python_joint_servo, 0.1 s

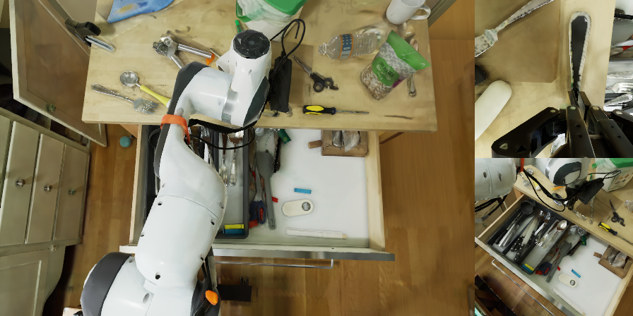R joints -20 47 7 -65 -6 112 -104, 733 -205 243, 0 0 -100, -100 0 0, 9. Camera 412 -212 1127, 19 2 -98, 10 -100 0
arm.servo_j([-0.349, 0.826, 0.122, -1.140, -0.104, 1.955, -1.808])
arm.gripper.move(0.009)

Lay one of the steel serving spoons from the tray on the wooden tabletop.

arm.servo_j([-0.350, 0.816, 0.121, -1.155, -0.102, 1.960, -1.801])
arm.gripper.move(0.025)
